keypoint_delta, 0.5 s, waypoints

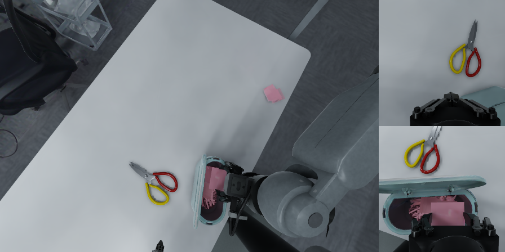R 108 615 -37, -21 98 4, 19 0 98, 65. L -66 584 -205, 3 96 27, 34 -27 90, 0. Camera 762, 2 98 21, 100 -2 0

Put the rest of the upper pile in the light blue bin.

R488555477505500504499500491 L500501499501500500501500500
